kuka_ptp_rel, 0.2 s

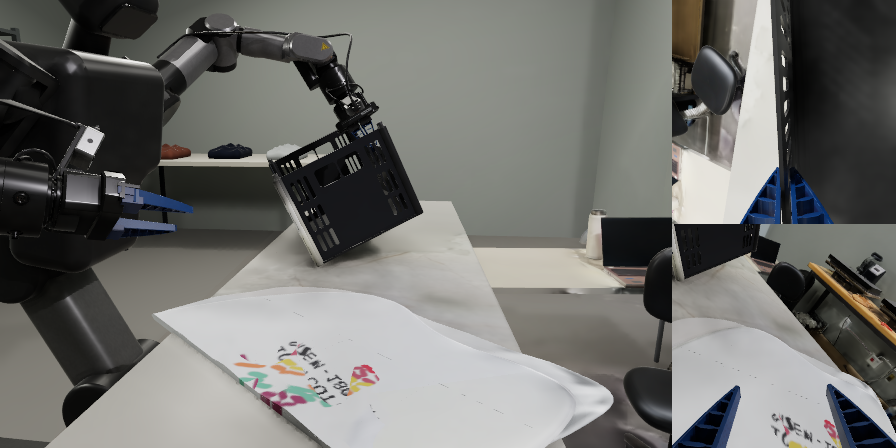R joints -65 -128 119 -140 -53 -44 -118, 276 -235 201, 71 66 -23, 66 -53 53, 60. L joints 33 130 24 -75 -37 -48 3, 495 476 260, 54 -9 -84, -83 -24 -51, 6. Camera 590 -854 337, -14 97 -21, 99 15 0

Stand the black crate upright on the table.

R: PTP_REL {A1 4.06, A2 1.39, A3 0.00, A4 1.51, A5 -0.06, A6 -4.97, A7 -5.33}
R: GRIP(60.1)
L: PTP_REL {A1 8.68, A2 10.31, A3 1.03, A4 6.48, A5 1.95, A6 1.07, A7 -3.86}
L: GRIP(0.0)
